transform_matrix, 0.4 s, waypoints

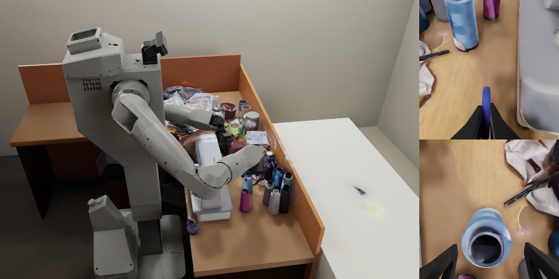R 538 -125 118, 2 36 -93, 100 -2 1, 66. L 461 65 101, 10 -83 -55, -99 -14 3, 9. Camera 115 -1531 1334, 13 82 -56, 99 -15 0
right matrix: 0.018 1.000 0.017 0.538 0.934 -0.023 0.357 -0.125 0.357 0.010 -0.934 0.118; gripper: 0.066
left matrix: 0.100 -0.990 0.100 0.461 -0.538 -0.138 -0.832 0.065 0.837 0.030 -0.546 0.101; gripper: 0.009

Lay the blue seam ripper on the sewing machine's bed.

right matrix: 0.007 1.000 0.015 0.536 0.935 -0.012 0.355 -0.117 0.355 0.012 -0.935 0.101; gripper: 0.067
left matrix: -0.057 -0.991 -0.121 0.416 -0.476 0.134 -0.869 0.038 0.878 0.008 -0.479 0.102; gripper: 0.004
